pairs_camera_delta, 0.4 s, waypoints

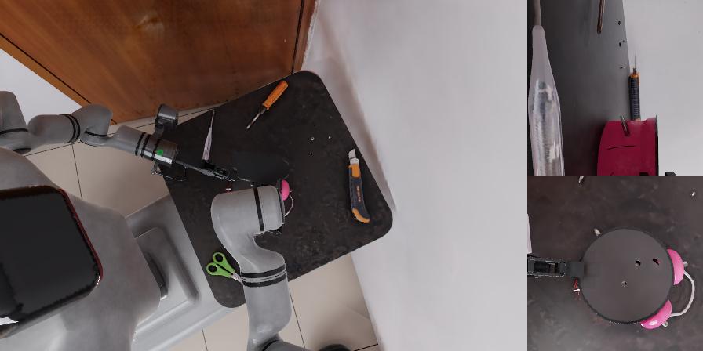R -11 105 791, 1 18 98, 97 25 -6, 66. L -77 2 874, 92 34 16, 21 -10 -97, 17. Camera 922, -1 -18 -98

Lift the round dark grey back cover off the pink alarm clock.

R: position x=+0 y=+0 z=+0 rotation rx=+0.0 ry=+0.0 rz=+0.0 | L: position x=+2 y=+3 z=+0 rotation rx=+0.0 ry=-0.1 rz=+0.2 grip=-4
